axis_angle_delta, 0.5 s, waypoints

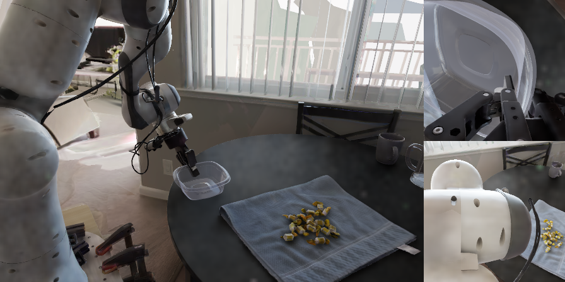R 482 237 26, 26 -49 -83, 11 87 -48, 15. Camera 48 -503 531, 52 75 -41, 83 -56 2

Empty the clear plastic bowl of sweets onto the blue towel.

position: 0.0 0.0 0.2; rotation: 0.93 -0.28 0.25 0.3; gripper: 4.5
